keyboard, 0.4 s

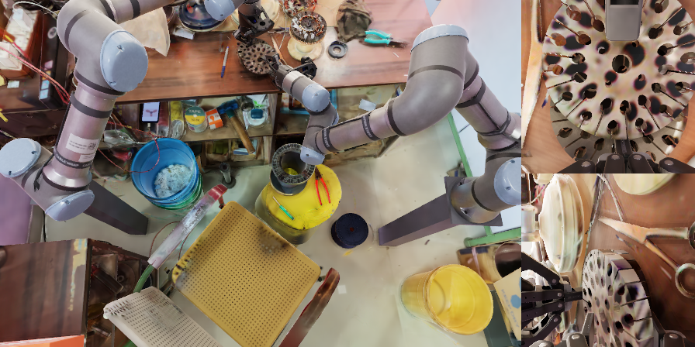R 35 1021 779, -48 46 75, 25 89 -38, 49. L -26 1021 870, -1 100 -1, -84 -1 -54, 2. Camera 1063, 1 94 33, 100 -1 0

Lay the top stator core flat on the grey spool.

R> d1 r9 s2 x11 L> a4 r22 w6 x1
